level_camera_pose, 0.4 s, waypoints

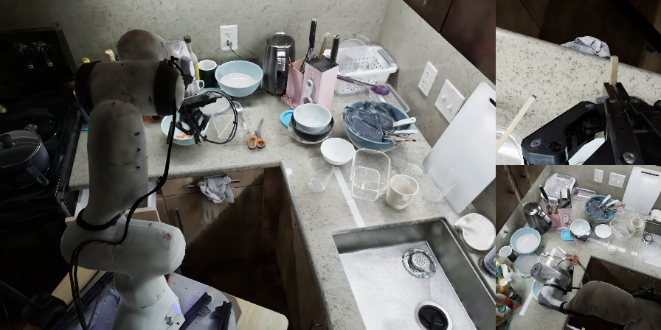R -184 903 966, 17 93 -34, -90 0 -43, 5. Camera 1015, 0 73 68, 100 0 0
R454726491517593466410500457005

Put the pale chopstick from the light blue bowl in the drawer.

R456704483517592466410500457000
